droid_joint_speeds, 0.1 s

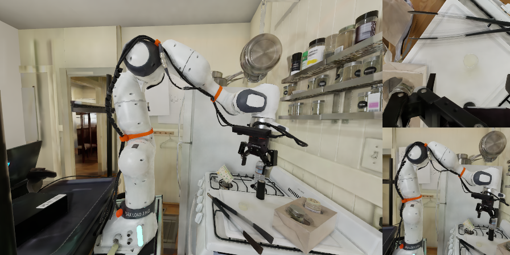R joints 0 -11 -9 -129 -2 112 -27, 454 -81 277, -10 1 -100, -31 95 4, 87. Camera 84 -505 483, 22 97 -8, 97 -22 5

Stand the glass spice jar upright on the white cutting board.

[-0.04, 0.28, -0.07, 0.23, 0.04, 0.12, -0.22, 0.00]
